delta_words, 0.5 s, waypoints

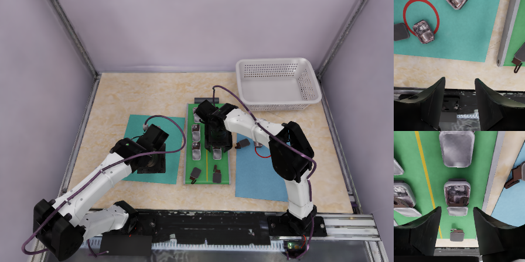R 57 901 446, 0 98 19, 100 0 -2, 54. L -178 832 334, 1 93 37, 100 -1 0, 46. Camera 954, -3 86 51, 100 3 0

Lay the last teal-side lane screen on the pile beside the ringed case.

R right 15 up 60 near 12 tipaway 1 open 1 L right 19 away 3 cw 3 close 1
